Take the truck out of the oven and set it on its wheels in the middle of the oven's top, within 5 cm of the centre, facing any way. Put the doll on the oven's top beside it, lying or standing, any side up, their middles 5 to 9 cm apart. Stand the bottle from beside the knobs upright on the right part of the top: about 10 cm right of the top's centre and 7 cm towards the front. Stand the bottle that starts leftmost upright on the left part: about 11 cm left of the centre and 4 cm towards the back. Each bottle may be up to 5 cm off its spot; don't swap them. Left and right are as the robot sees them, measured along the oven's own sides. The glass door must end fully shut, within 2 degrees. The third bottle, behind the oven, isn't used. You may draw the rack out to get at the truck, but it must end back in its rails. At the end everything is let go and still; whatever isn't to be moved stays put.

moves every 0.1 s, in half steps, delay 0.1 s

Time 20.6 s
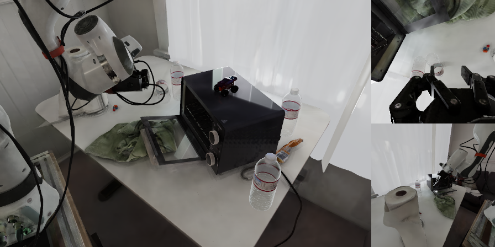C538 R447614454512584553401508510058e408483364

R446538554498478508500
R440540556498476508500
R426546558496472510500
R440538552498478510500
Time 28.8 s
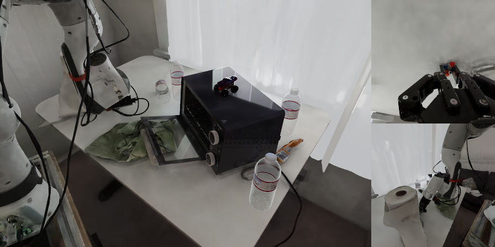C538 R407657484486589544404500470022e411513407

R502500496498502498477
R500500496
R500500496
R498500496
R498500496
R511466482498504500490
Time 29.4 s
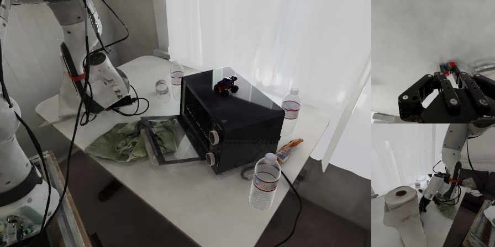C538 R408657484487589543404500471022e411512406

R525434469498508500490
R547410464498524500490
R567396466496538500490
R575406472496548500490
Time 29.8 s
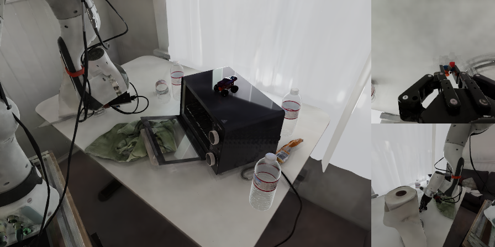C538 R413649481492590542402500481022e412506401

R571420480494552500490
R556442484496542502490
R540458491498534502490
R530472495500524502490
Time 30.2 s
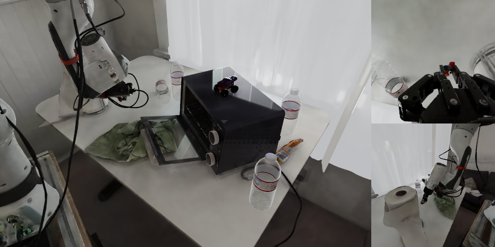C538 R423640478502592540400501504022e412497391

R524480497502518502490
R522484501502516502490
R522484503502514502490
R522482505502514502490
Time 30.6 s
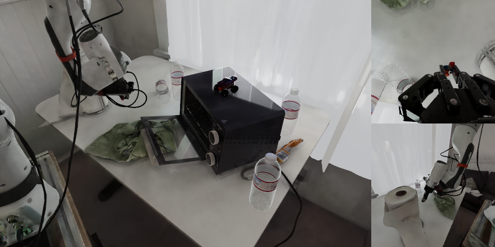C538 R425638476505592539401500512022e412495389

R522480505502514502490
R516482505502510502490
R512486506504506500490
R506488508
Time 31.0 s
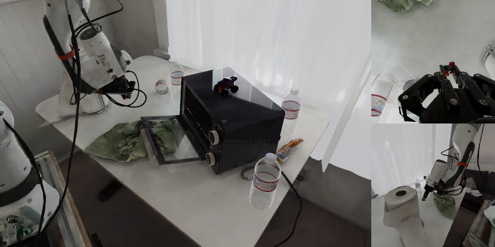C538 R428637476507592538401501517022e412494388

R504490510
R500488512
R502488512
R502490512
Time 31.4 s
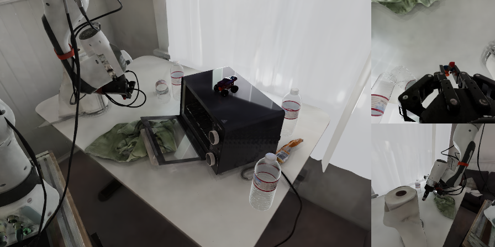C538 R428637476508592537402501518022e411494388

R502492510
R500496508
R498500506
R498502504
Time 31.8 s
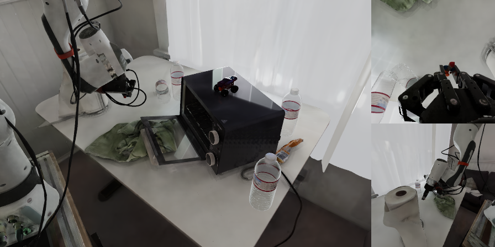C538 R428636477508592539402500518022e411494387

R498502504
R500504504
R500504504
R502504504
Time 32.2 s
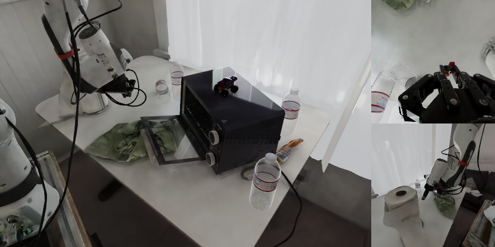C538 R428636477507592539402500518022e411494387

R502504504
R502504504
R502504502
R500504502
R500504500
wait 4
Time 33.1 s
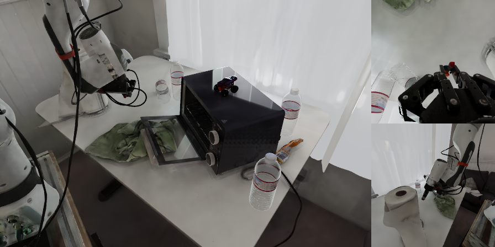C538 R428636477507592539402500518022e411494387

hold
R526486493500514500490
R552472484498528500490
R559468482498532500490
R573456474498536498490
R577448466496540496490
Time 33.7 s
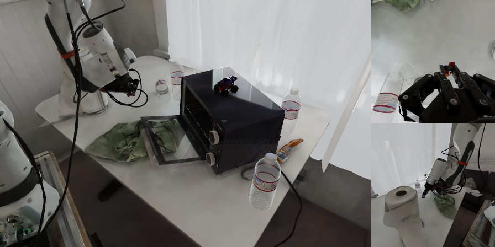C538 R436634477511591540404498529022e412493385

R571448462496540496490
R571446454494540496490
R570446448494540496490
R574446440494542498490
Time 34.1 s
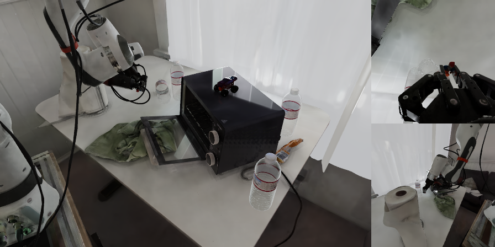C538 R446628475518591538410499544022e412491381

R574444436496542498490
R572444434496540498490
R570446434496540498490
R550458442496532500490
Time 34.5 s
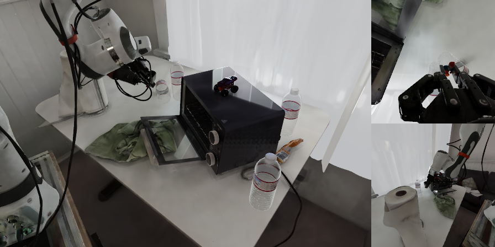C538 R461620470527590534421500562022e411487375

R550458442496532500490
R552458440496534500490
R562454436496536500490
R548460444496530500490
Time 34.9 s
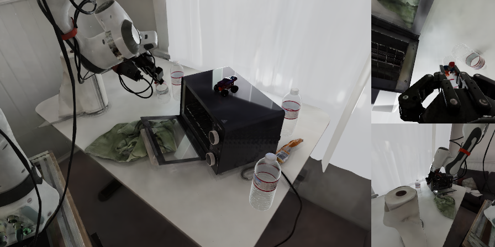C538 R471614465532590531431500573022e409485371

R552458446496532500490
R556458446496536500490
R564456446496538500490
R572452446496542500490
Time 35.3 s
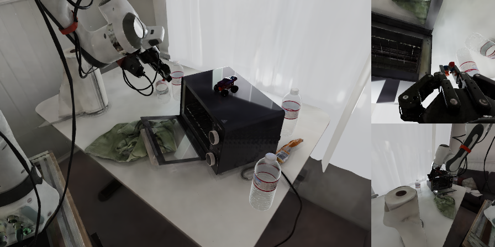C538 R480609459537589526443500582022e408484368

R574452446496544500490
R566456450498542502490
R566460450498544502490
R566462448498546502490
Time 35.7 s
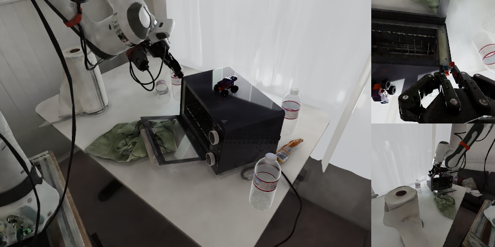C538 R493603453543588519460500592022e408483365

R555470454496540504490
R557472452496544504490
R558474450496550504490
R562480448498556504490
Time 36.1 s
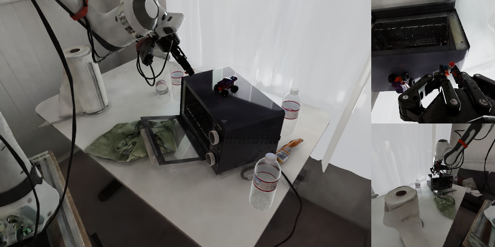C538 R503598447546588510480500598022e409483365

R562486450498558506490
R559506456498556506490
R551522462496550508490
R539532471496542508490
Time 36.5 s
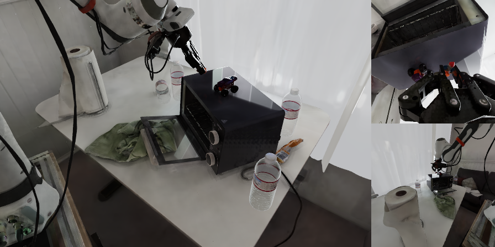C538 R512595441548588499504499600022e410484366

R523540481496530508490
R512542490496520506490
R502540492496514506490
R496534492496510506490
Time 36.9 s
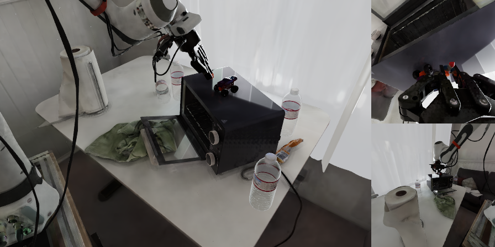C538 R517600439546588493518499598022e414486370

R496528492496508506490
R496524492496506504490
R496524492498506504490
R498524492498506504490
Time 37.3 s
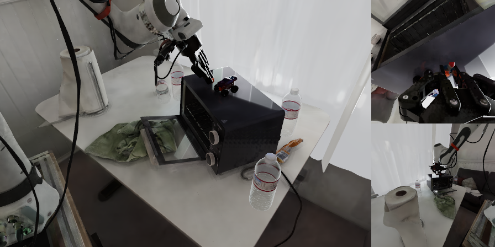C538 R518604438545589491521499598022e416488372

R496518494498504504490
R496512496
R496508498
R496506498
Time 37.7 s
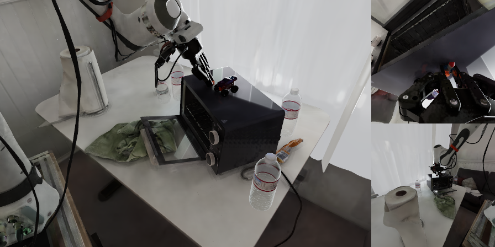C538 R518605438545589490522500598022e417488373

R494506498
R494506498
R494504498
R494502498
R494502500
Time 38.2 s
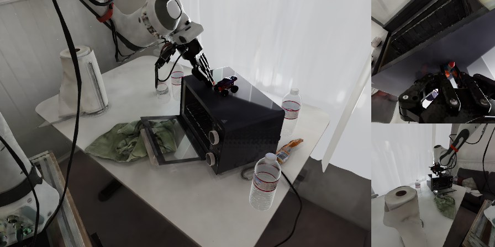C538 R518606437544589490523499597022e417488373

R496500500
hold
hold
R500498496
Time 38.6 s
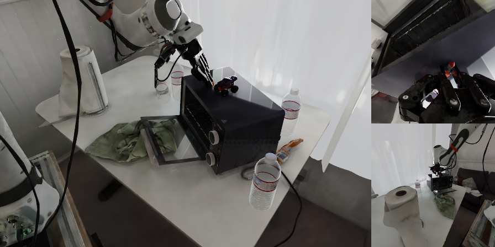C538 R517606438544589490523499597022e417489373

R500498496
hold
hold
R500498500500500500520
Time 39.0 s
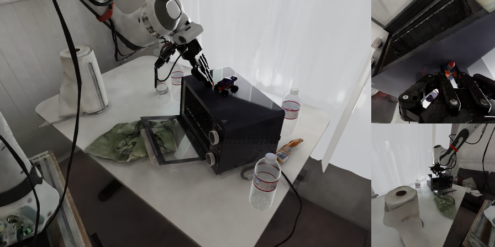C538 R517606437544589490523500597022e417489373

R500498500500500500520
R500498500500500500520
R498498500500500500512
R498500500
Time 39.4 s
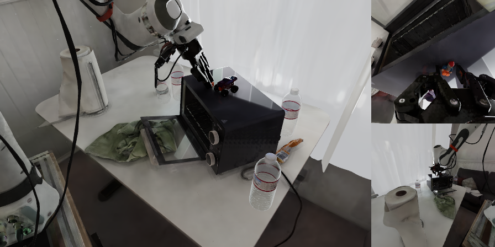C538 R518606437544589490523500597042e417489373

hold
hold
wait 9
R494464500500500500540
R488430502500500500540
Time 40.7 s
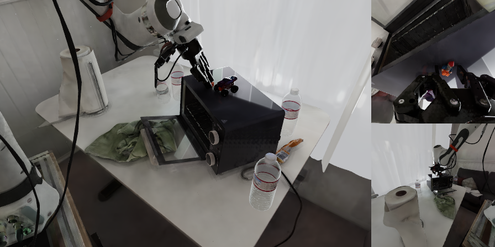C538 R517606437544589490523500597043e416488373

R473410533498488504540
R458402561498476508532
R451438582498468512523
R453476588496464514514
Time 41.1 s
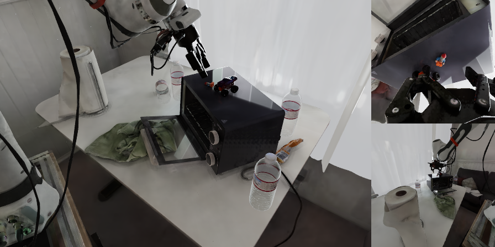C538 R512594444541591493515501599082e413486370

R462508579496466512505
R470524579496466512500
R475528585496466512500
R481526585496466512500
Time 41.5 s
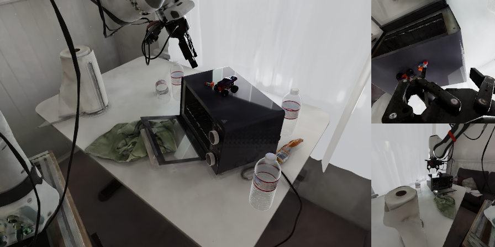C538 R504594455536593498497503600086e412486372

R481524591496466512500
R479524593496466512500
R483520589496468512500
R481520591496468512500
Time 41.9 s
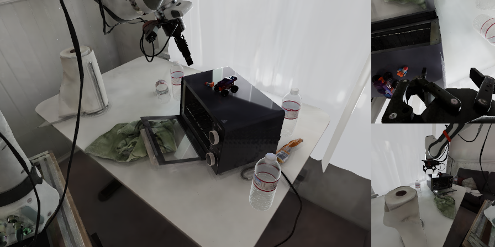C538 R498597467530595502479504598086e414489377

R481520593498466512500
R483520589498468512500
R483520591498468512500
R485520589498468512500
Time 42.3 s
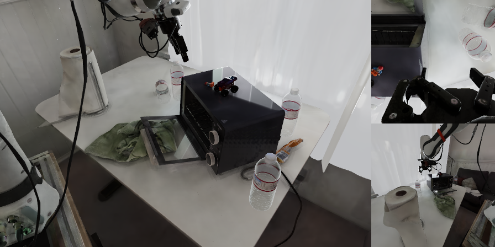C538 R492599480523597505463504593086e416493382

R489518584498470512500
R498516564498478510500
R504514556498482508500
R506512550500484508500
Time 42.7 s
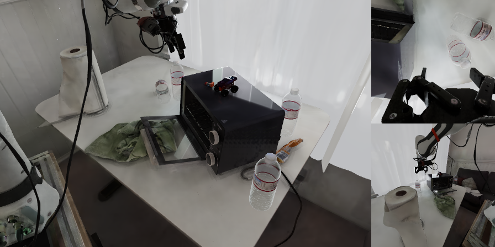C538 R487601489517598506450503587086e419497387

R506510548500486508500
R505510542500488506500
R507510536500490506500
R509510532502492504500
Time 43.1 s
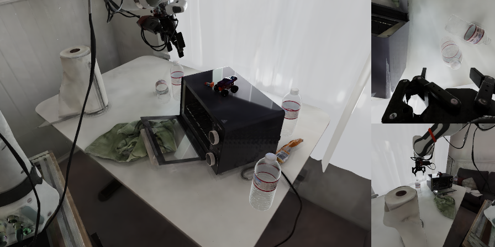C538 R485602494514599506444503583086e420500390

R511508530502492504500
R511508528502492504500
R511508526500494504500
R511508522502496504500
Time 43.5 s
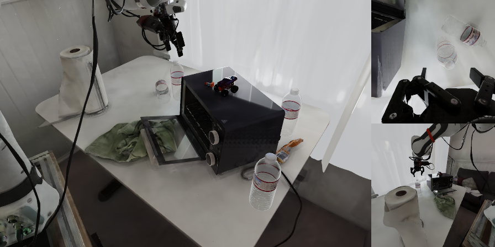C538 R484602498512599507440502580086e421502391

R515506518
R516506513
R516504509
R516504507
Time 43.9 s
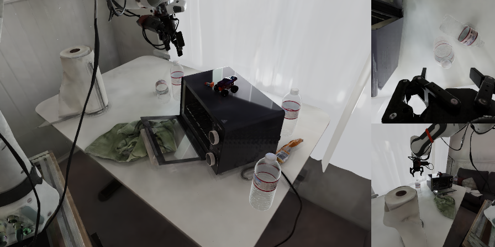C538 R483603499512599507439501579086e422503392

R516504505
R516504505
R516506503
R510504504
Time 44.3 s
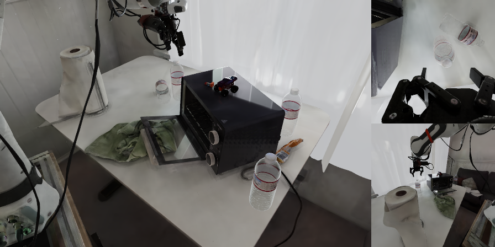C538 R485603499511599508439501580086e423504392

R504504504
hold
hold
hold
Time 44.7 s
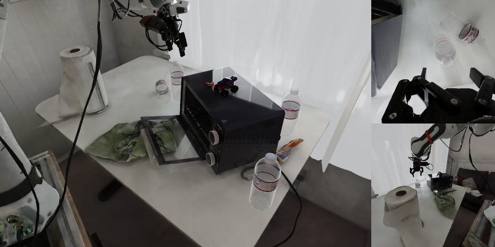C538 R486603500511599508439500580086e424505393

hold
R500498496
R500498496
R500498496
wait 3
R498528498
R494556500
R492582500
R494594504
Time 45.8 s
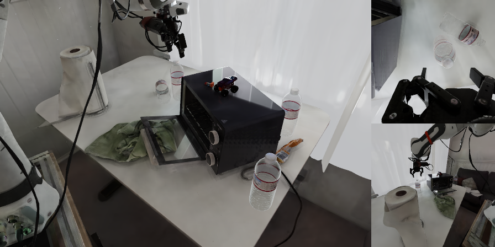C538 R485606500510599507439500579086e424505393

R498590510
R502568510
R504552510504500494500
R504542508504500494500
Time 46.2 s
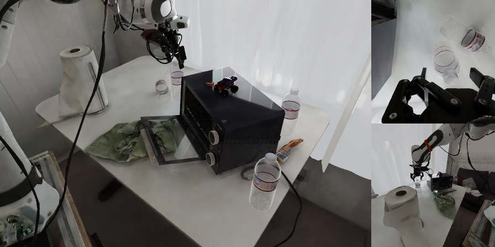C538 R483618499508600506439500579086e426509396

R506536508504500492500
R506534508504502492500
R506532508504502492500
R506530506504502492500
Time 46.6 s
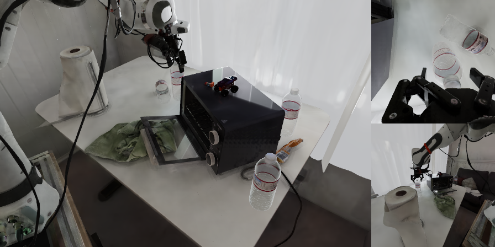C538 R483622500507600506439500579086e427511397

R506530506504502492500
R506530506504502492500
R506526506504502492500
R506520506504502492500
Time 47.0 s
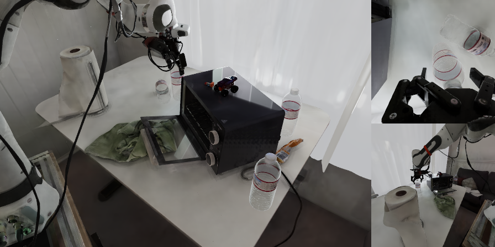C538 R483625500507600506439499579086e427512398

R506516506504502492500
R506512506504502492500
R506510506504502492500
R504508504502500494500
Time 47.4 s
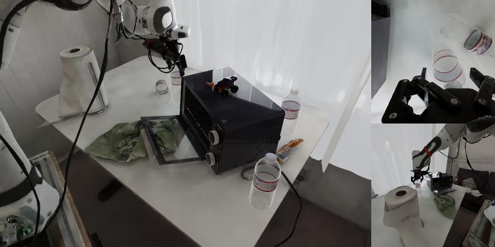C538 R484626500509599507439500579086e427513398

R502506502
hold
hold
hold
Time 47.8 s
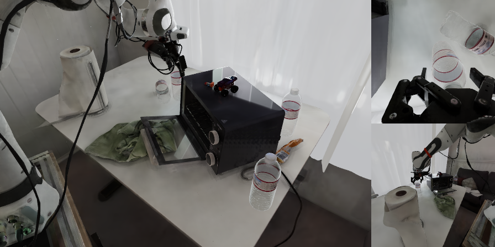C538 R484627501511599508439500579086e427513399

hold
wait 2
R500500498500500500460
R500500498500500500460
R500500498500500500460
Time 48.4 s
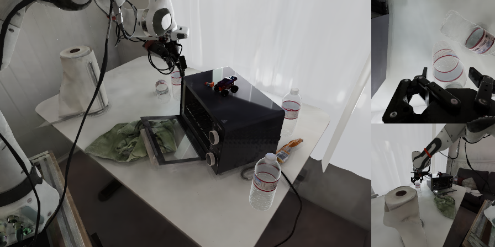C538 R484627501511599508439500579073e427513399

R500500498500500500460
R500500498500500500460
R500500498500500500460
R500500498500500500460
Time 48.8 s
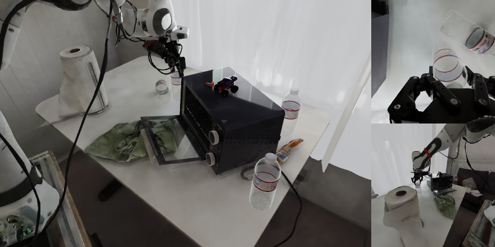C538 R484627501511599508439500579062e427513399

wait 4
R502466496
R504432496
R518390485
R529350475
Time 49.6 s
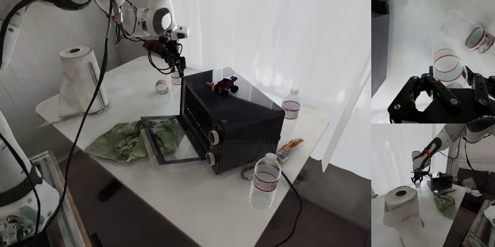C538 R485625501512599508439500579062e426512398

R525364475
R533358465
R539360461498498506490
R547356455500496508490
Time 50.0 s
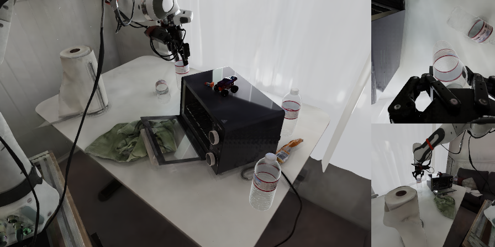C538 R491610497514599508441502580062e425506393

R555346452500496508490
R537376469502496508490
R514412488502496508490
R492448504502494508490
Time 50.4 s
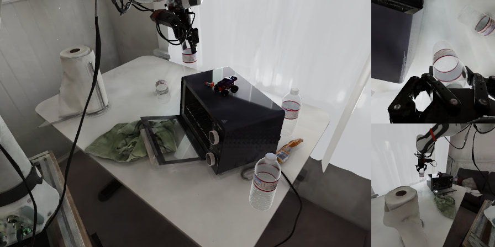C538 R501593488515599507442503581062e425501388

R480468515500494508490
R481474517502494508490
R484472514502494508490
R492472512502496506490
